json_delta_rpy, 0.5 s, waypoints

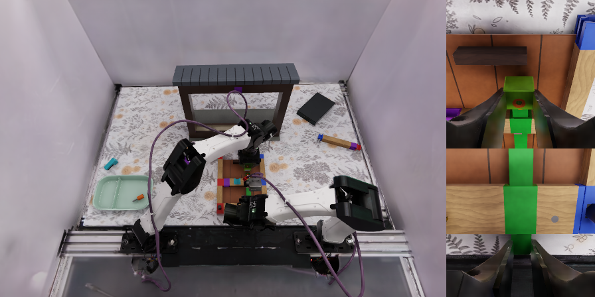R 86 -54 27, 48 0 -88, 0 -100 0, 18. L 290 -53 43, 24 0 -97, 0 -100 -1, 27. Camera -179 23 949, 51 2 -86, 0 -100 -2

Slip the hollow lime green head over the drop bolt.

{"right": {"position": {"x": -0.1, "y": 0.0, "z": 0.1}, "rotation": {"roll": 0.0, "pitch": 0.1, "yaw": 0.1}, "grip": 0.00}, "left": {"position": {"x": -0.3, "y": -0.9, "z": -4.9}, "rotation": {"roll": -1.0, "pitch": -0.5, "yaw": 0.2}, "grip": 0.00}}
